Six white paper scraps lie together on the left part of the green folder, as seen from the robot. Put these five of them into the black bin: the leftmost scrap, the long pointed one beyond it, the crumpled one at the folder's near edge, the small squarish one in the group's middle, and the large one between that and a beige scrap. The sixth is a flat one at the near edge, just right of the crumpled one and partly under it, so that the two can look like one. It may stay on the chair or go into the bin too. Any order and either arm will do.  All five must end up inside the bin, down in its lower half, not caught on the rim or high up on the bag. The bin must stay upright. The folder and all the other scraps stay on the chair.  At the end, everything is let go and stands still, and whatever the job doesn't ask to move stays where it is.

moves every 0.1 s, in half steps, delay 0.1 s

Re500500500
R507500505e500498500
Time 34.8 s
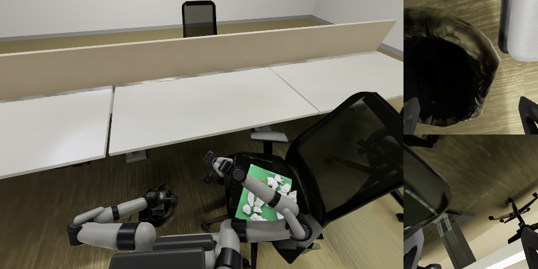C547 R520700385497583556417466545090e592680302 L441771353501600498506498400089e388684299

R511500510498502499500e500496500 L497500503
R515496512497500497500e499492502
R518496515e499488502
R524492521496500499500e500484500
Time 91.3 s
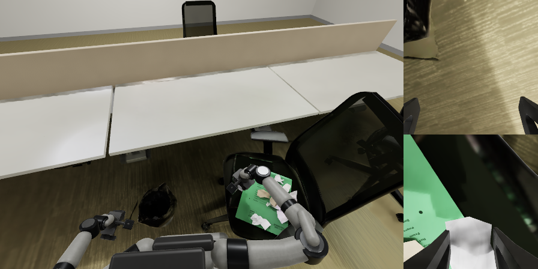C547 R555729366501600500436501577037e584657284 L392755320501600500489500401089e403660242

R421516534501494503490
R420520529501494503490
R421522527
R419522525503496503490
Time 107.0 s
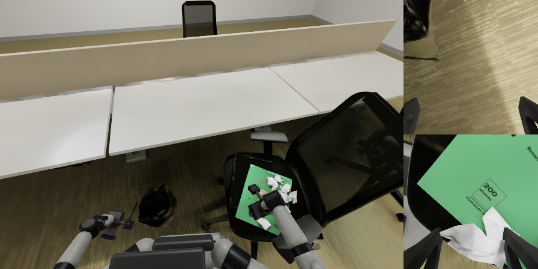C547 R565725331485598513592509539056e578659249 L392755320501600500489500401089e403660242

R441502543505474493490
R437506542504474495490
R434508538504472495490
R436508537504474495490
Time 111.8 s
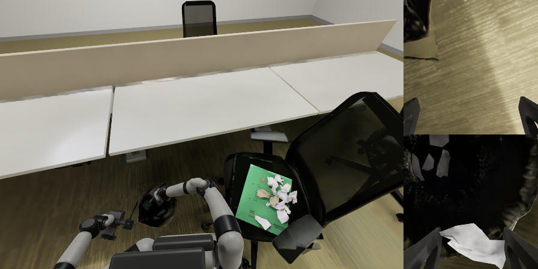C547 R427789376475595519429469563056e508692344 L392755320501600500489500401089e403660242

R482514496
R484512499
R483510500
R482510498
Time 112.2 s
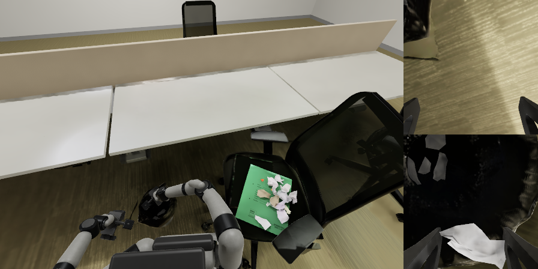C547 R425792376474595518430468564056e506694343 L392755320501600500489500401089e403660242

R482510496
R489508496499498502524
R493504495499498502524
R494500498499500502521
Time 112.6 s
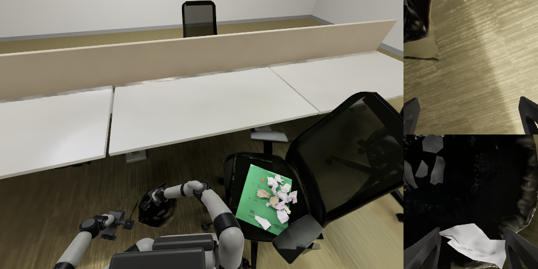C547 R423793376473595518430468563074e504696343 L392755320501600500489500401089e403660242

R496500499
R496500499
R496500499
hold
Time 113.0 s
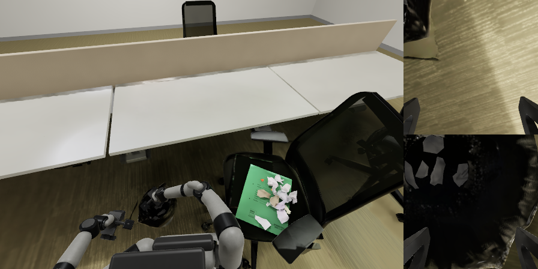C547 R423793375473595518430468563078e504696343 L392755320501600500489500401089e403660242

hold
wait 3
R500470500494496506500
R498440499487494512500
R505424510487494514500
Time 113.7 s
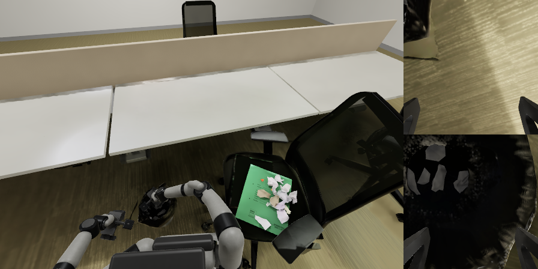C547 R421790373469594513429468563078e506695343 L392755320501600500489500401089e403660242

R514428515488496511500
R516430510486496510500
R509426505485494512500
R508456507492496506500
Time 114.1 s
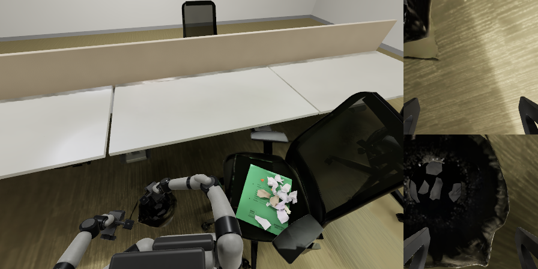C547 R421776374459591502430467563078e513687345 L392755320501600500489500401089e403660242

R512488508
R508500503
R506500500
R504500499
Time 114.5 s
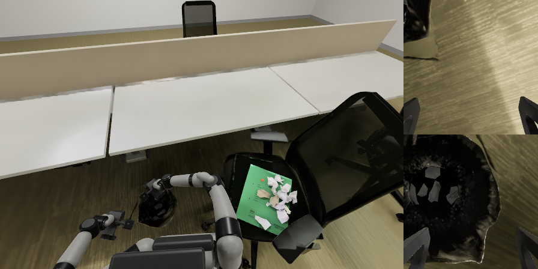C547 R421771375457590500430467563078e515685346 L392755320501600500489500401089e403660242

R506502500
R504502501
R504502501
hold
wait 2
